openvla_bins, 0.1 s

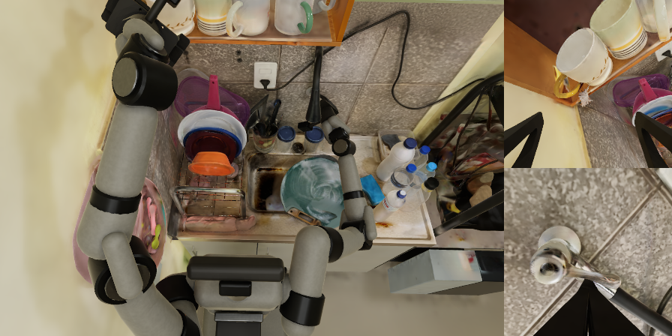R 239 -270 1119, -22 -81 55, -67 -29 -69, 0. L -184 -272 569, -4 -56 83, 75 52 40, 89. Camera 1190, 1 -48 -88

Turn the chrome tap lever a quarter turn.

126 129 130 128 129 129 0 128 128 128 128 128 128 253
